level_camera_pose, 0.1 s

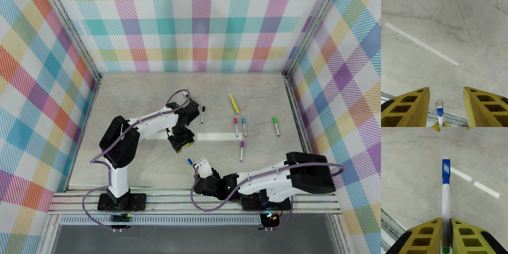R 26 894 277, -43 69 58, 82 3 57, 8. L -43 879 398, 10 98 -15, 82 1 57, 37. Camera 952, -1 87 50, 100 1 0
R507724319457569558582503557008 L489720349510598485582501557037

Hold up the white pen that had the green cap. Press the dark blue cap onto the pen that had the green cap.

R518721325465571561586499551000 L489717348510598484583501556038
